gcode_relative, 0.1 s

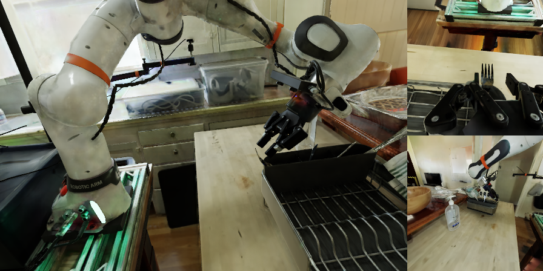R 463 -42 200, -71 -5 -70, -6 100 -1, 48. Camera 280 -550 503, 5 90 -43, 99 -10 -11

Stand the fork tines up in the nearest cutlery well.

G91 G1 X6.4 Y1.7 Z12.8 A0.1 B-0.7 C-0.1 S48.1
